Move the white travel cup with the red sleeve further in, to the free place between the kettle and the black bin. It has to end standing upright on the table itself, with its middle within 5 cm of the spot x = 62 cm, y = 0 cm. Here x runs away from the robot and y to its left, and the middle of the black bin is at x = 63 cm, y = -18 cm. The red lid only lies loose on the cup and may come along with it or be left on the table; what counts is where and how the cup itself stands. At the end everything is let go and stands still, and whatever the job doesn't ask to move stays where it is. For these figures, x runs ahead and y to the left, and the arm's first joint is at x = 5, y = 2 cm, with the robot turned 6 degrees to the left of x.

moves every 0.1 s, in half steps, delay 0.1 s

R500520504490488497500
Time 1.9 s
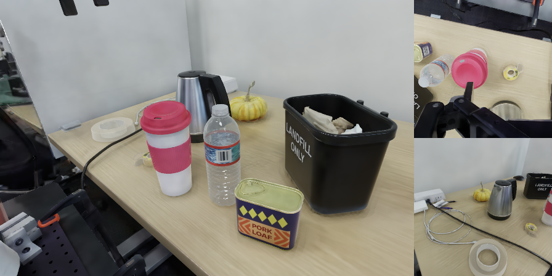C526 R449498363507600495419509557090e373427270

R499540506478476494500
R501560508469466491500
R503570512463462489500
R507574513463460487500
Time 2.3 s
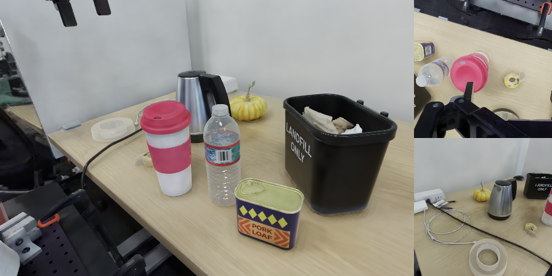C526 R448503363510599487414515548090e376425273

R509574513463458487500
R509572513463456487500
R509572511463456489500
R507570511463456489500
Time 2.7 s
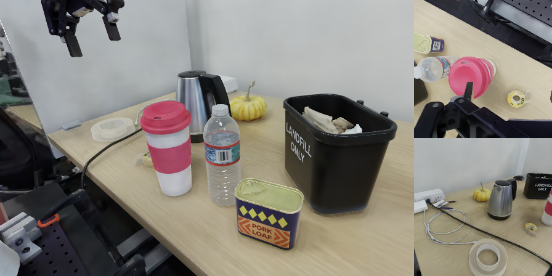C526 R449514364519594471408527527090e381420281

R509570511463456489500
R509570511463456489500
R507570511463456489500
R507570509463458491500
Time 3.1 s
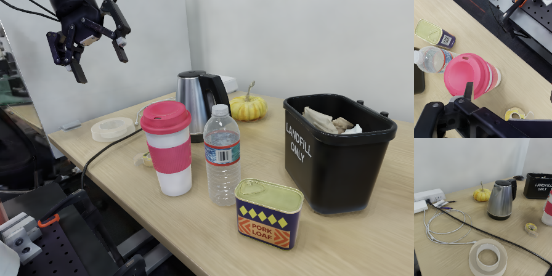C526 R449524365532586460406535502090e386415291

R507570509463458491500
R507568509463458491500
R507568511463458489500
R507566511465458489500
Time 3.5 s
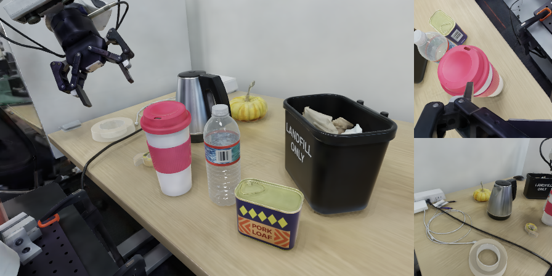C526 R450533364545575452411537475090e393413303

R507564513465460489500
R507562513467460489500
R507560513467462489500
R507556513465462489500
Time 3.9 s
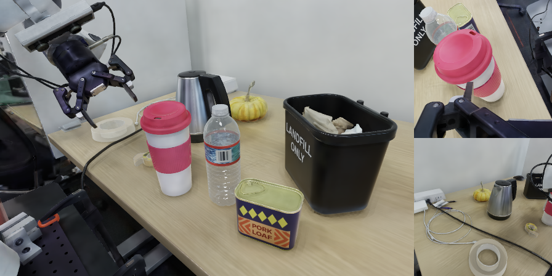C526 R452542364559564450420535450090e400413316

R507552511465462487500
R507546513463462487500
R507544513465462487500
R507542513465462485500
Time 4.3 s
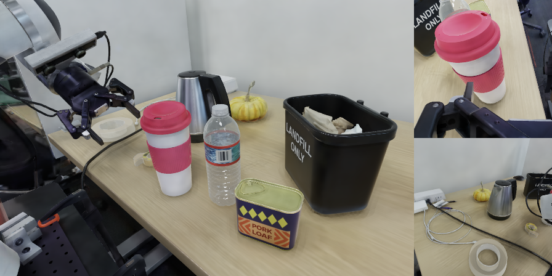C526 R453550364571552453434527430090e407415329

R509540513465462485500
R509536511465462485500
R509534511465462487500
R509528511465462487500
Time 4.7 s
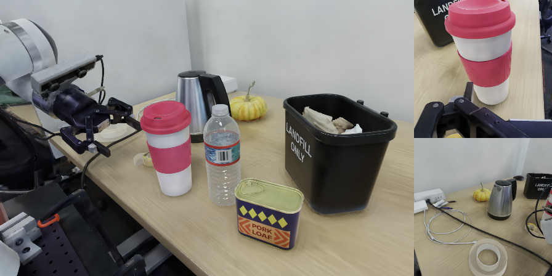C526 R455556364583539460451515414090e414421342

R511524511465460487500
R515518509475470488500
R520512506483480492500
R524506504488488495500
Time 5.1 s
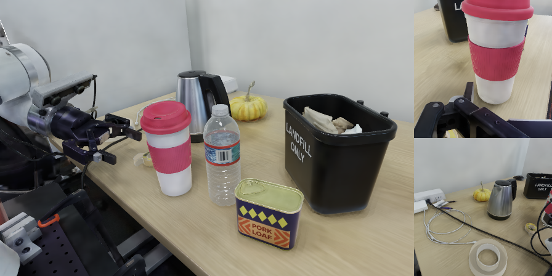C526 R456560364590530469467504406090e417426351

R528500504492492495500
R528498504494492495500
R526498502494494495500
R522496502496494496500
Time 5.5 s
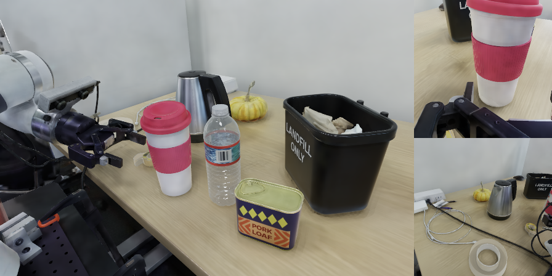C526 R459561364592528471470501405090e419428354

R516496501496494496500
R512494503496496498500
R510494503
R510492503
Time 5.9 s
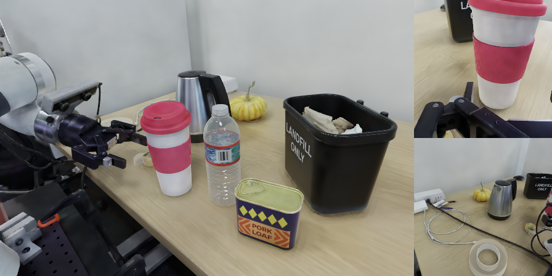C526 R460561364592527472471500404090e419429354

R510492503
R508492503
R504494502
R502496500
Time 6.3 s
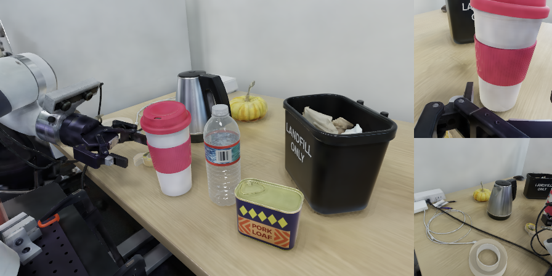C526 R461561364592526472471499404090e419429354

R500496500
hold
hold
hold
hold
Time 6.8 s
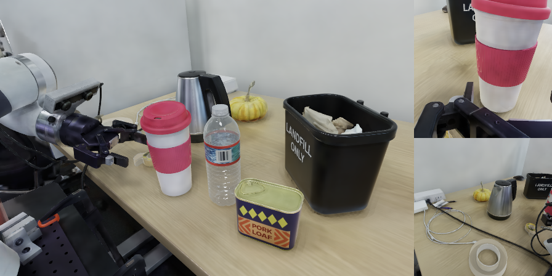C526 R461561364593526473472499404090e419429354

hold
hold
hold
hold
hold
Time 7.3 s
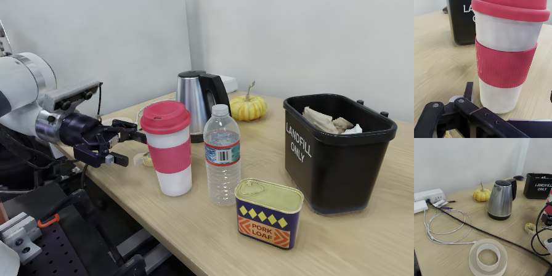C526 R461560364593526473472499404090e419429354

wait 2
R527510494
R551518489
R549518488
R554526483
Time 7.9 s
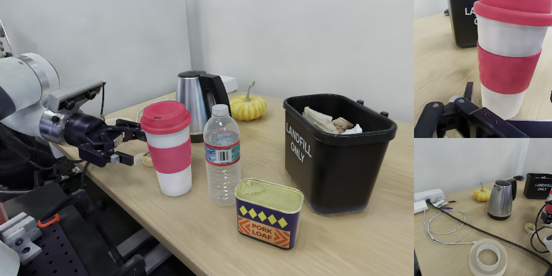C526 R465560364593524474473499404090e420429354

R550530480
R550532480
R544534480502502504500
R532532483504504504500
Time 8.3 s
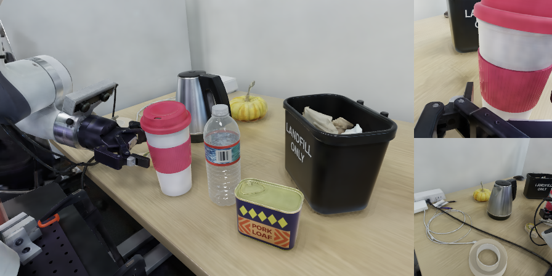C526 R473561362594523474473499404090e422429353

R523532486504504504500
R519530488504504504500
R519530488504502504500
R521530488506504505500
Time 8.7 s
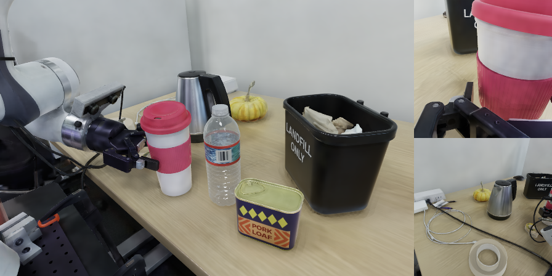C526 R477562361594523474474498404090e424430353

R521530486506504505500
R519530486506504505500
R517530487506504505500
R511528489504504504500
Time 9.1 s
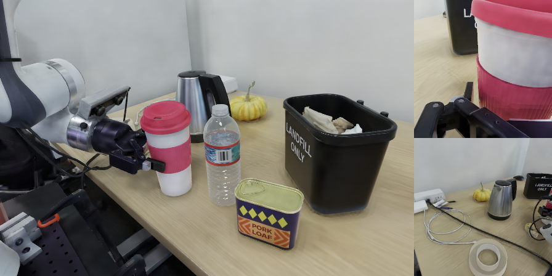C526 R480563360594523474474498404090e426430353

R505526490504504504500
R503526492506504505500
R501526494506504505500
R501524494506504505500
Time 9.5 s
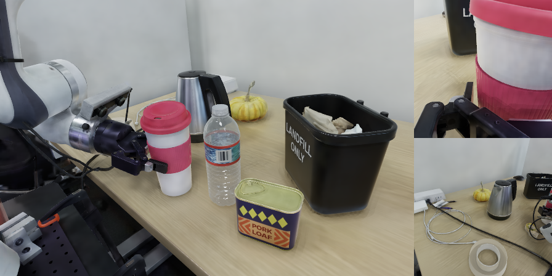C526 R481563360594524474474498404090e427430353

R503522494504504504500
R502516496502502502460
R500510502502502500460
R498504504502500500460
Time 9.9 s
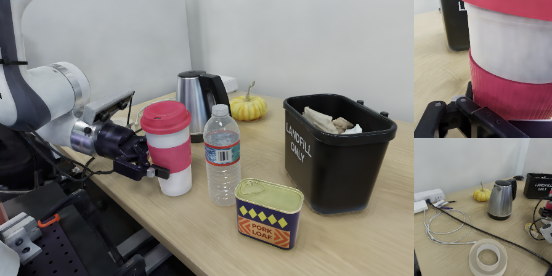C526 R481566358593526473472500404082e428431354

R496500504500500500460
R496500504500500500460
R496500504500500500460
R496500504
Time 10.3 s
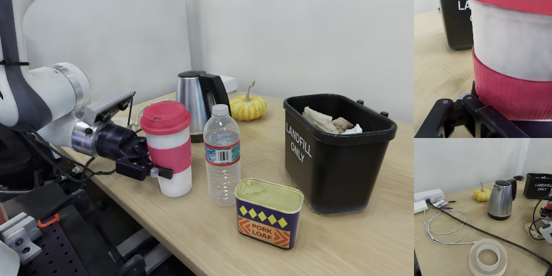C526 R481566358593526473472500404077e429432354

R496500504
R496500504
R496500504
R496500504
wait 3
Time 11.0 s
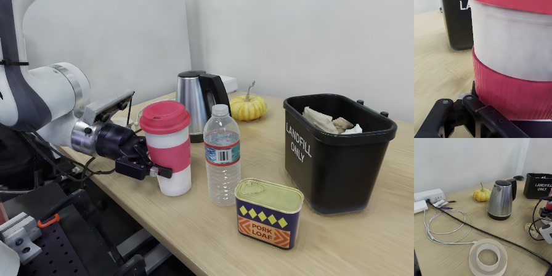C526 R481566359593526473473500404077e429431354

hold
R498484498
R498468498
R508446505
R517426508
R520430504
R514440495
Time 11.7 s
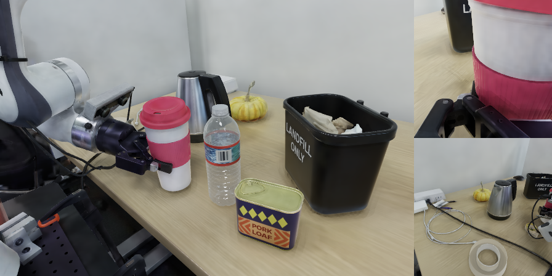C526 R482563361593526474472501404077e428430352

R507456487
R501468484
R499474484
R501474484
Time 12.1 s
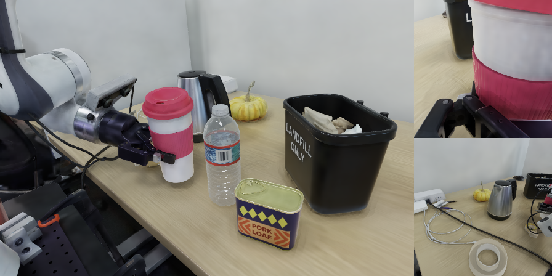C526 R483560362593526473472501404077e426427349

R501476488
R503478494
R502486498
R502494500
